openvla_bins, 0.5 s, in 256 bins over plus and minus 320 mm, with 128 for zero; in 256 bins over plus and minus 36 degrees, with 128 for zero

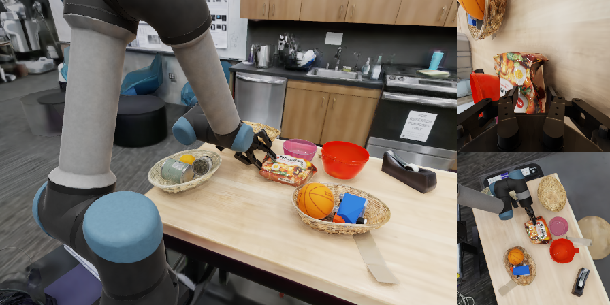R 122 27 851, 72 69 11, -63 57 53, 45. Camera 467, 2 -88 -48

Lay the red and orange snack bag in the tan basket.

124 127 128 128 127 128 1
